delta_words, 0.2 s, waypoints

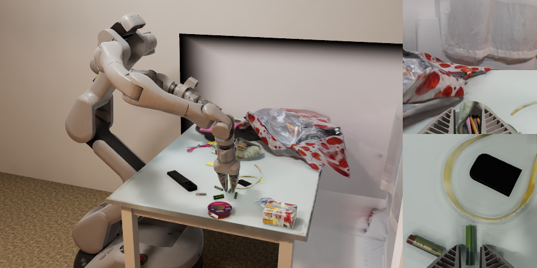R 117 826 1603, 11 94 33, 94 1 -34, 21. L 81 634 2082, 88 36 -33, -35 -1 -94, 26. Camera 845, 0 34 94, 100 0 0

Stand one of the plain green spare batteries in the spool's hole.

R right 1 open 2 L right 0 open 1
